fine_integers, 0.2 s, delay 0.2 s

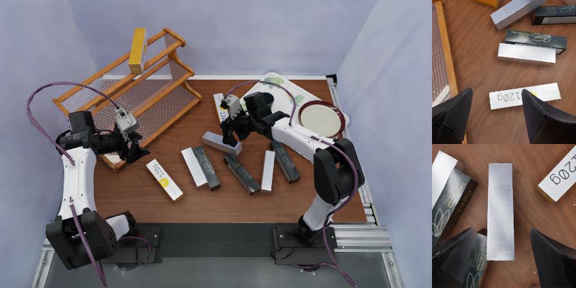R 353 -42 127, 35 64 -68, 82 -57 -12, 73. L 260 252 217, 48 -75 -45, -84 -54 -1, 61. Camera -168 16 966, 49 -1 -87, 0 -100 1
35308,-4235,12658,-22635,-11101,-8964,7330,25957,25199,21728,20360,-11196,12558,6144

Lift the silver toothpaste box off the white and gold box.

34141,-4443,8309,-22428,-11133,-9309,7250,25948,25199,21723,20368,-11185,12542,6208
